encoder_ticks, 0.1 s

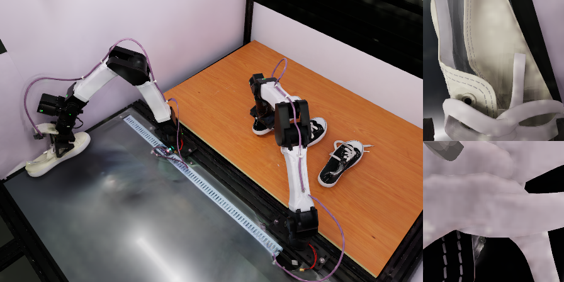R joints 57 135 115 -61 15 59, 308 82 38, 30 -3 -95, -7 -100 1, 63. L joints 142 105 67 -20 -12 -21, -374 549 59, -53 14 -84, 23 97 1, 71. Camera -504 -418 1026, 45 46 -76, 71 -70 0
2699,3587,3356,1353,2221,2721,63,3665,3248,2815,1818,1906,1808,71

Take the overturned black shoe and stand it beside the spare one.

2693,3615,3339,1379,2206,2716,26,3671,3295,2821,1865,1871,1788,70
